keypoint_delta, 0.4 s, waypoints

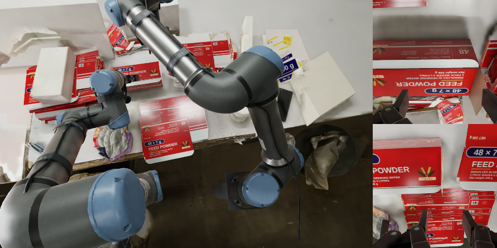R -135 739 584, 4 94 -34, 99 0 13, 44. L -284 813 482, -8 85 52, -99 0 -15, 87. Camera 979, 0 95 32, 100 0 0

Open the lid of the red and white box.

R500500500496500499505500500 L539522451488466541496465545
